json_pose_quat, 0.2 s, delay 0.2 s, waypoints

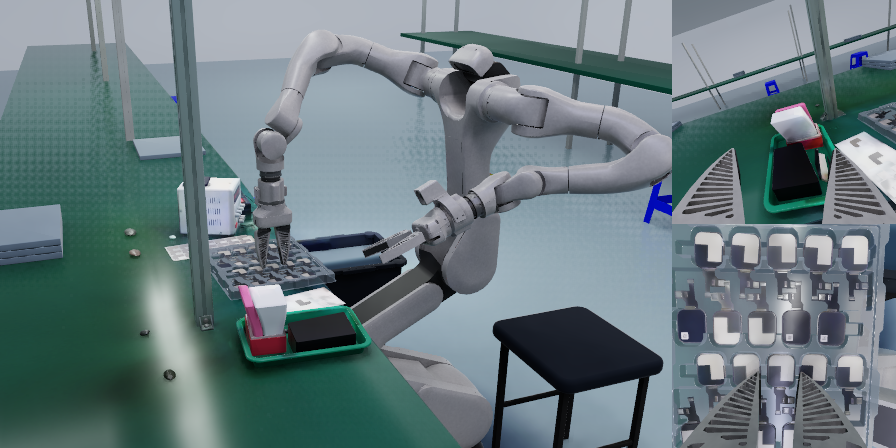R 500 -132 38, 0 1 -100, -100 -7 0, 47. L 368 265 197, 94 1 -34, -9 -95 -29, 119. Camera 958 1625 811, -32 -88 -34, -94 34 0
{"right": {"position": [0.500, -0.132, 0.038], "rotation": [0.004, -0.731, 0.683, 0.002], "gripper": 0.047}, "left": {"position": [0.368, 0.265, 0.197], "rotation": [0.093, -0.810, 0.122, -0.566], "gripper": 0.119}}

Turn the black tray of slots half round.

{"right": {"position": [0.499, -0.133, 0.030], "rotation": [0.001, -0.732, 0.681, 0.002], "gripper": 0.037}}
